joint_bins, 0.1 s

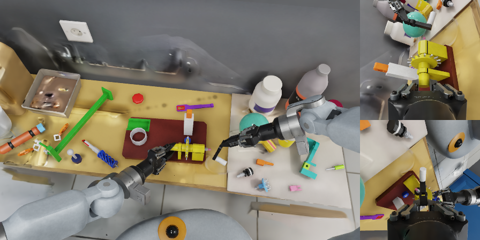R joints 45 20 -123 93 -87 10 48, 401 -226 135, 16 81 -56, -63 53 57, 18. L joints 9 -44 75 -105 10 11 -12, 449 -66 76, 52 -76 -40, -48 12 -87, 24. Camera 84 -4 991, 45 -10 -89, -23 -97 0

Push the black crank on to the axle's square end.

124 140 130 119 123 126 137 0 128 128 128 128 128 128 128 0
